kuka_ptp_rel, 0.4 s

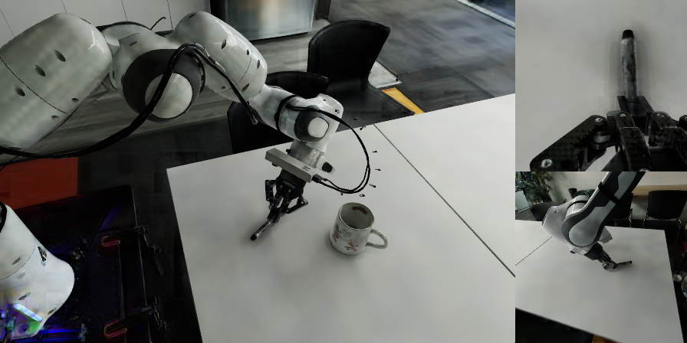R joints 15 64 -3 -72 -9 98 -15, 549 66 18, -56 -33 -76, -51 86 0, 15. Camera 308 -440 766, 25 65 -72, 94 -34 1

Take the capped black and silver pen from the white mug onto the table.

PTP_REL {A1 0.08, A2 -0.11, A3 -0.12, A4 -0.13, A5 0.10, A6 0.04, A7 -0.03}
GRIP(0.0)
